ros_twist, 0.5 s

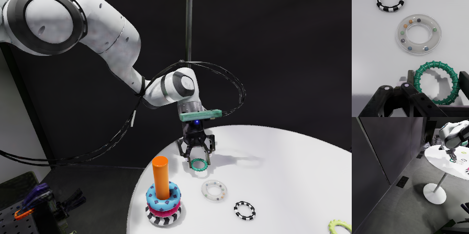R 629 -146 42, -32 -55 -77, -86 50 0, 64. Camera 205 -488 536, 59 64 -49, 73 -68 -1

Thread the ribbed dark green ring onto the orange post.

twist: {linear: {x: -0.099, y: -0.017, z: 0.189}, angular: {x: 0.00, y: 0.00, z: 0.00}}
gripper: {position: 0.024}
